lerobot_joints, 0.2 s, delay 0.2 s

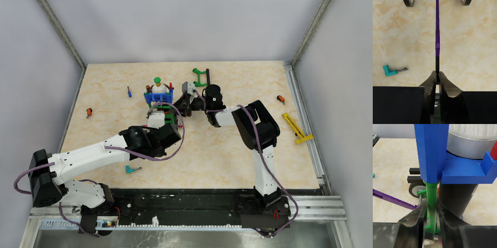R joints 29 121 65 56 -62 -2, 374 56 136, 1 100 1, 100 -1 1, 12. L joints -62 78 64 -58 -32 -55, 190 96 147, 59 1 -81, -2 -100 -3, 5. Camera -158 -46 946, 49 4 -87, 1 -100 -4
{"right_j1.pos": 28.6, "right_j2.pos": 121.3, "right_j3.pos": 64.6, "right_j4.pos": 55.9, "right_j5.pos": -61.9, "right_j6.pos": -2.1, "right_grip.pos": 13, "left_j1.pos": -62.1, "left_j2.pos": 77.9, "left_j3.pos": 63.9, "left_j4.pos": -57.6, "left_j5.pos": -32.4, "left_j6.pos": -55.1, "left_grip.pos": 6}

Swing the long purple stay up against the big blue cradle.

{"right_j1.pos": 28.6, "right_j2.pos": 121.1, "right_j3.pos": 64.5, "right_j4.pos": 55.5, "right_j5.pos": -62.2, "right_j6.pos": -1.9, "right_grip.pos": 0, "left_j1.pos": -55.0, "left_j2.pos": 78.6, "left_j3.pos": 73.4, "left_j4.pos": -55.6, "left_j5.pos": -35.6, "left_j6.pos": -45.2, "left_grip.pos": 0}
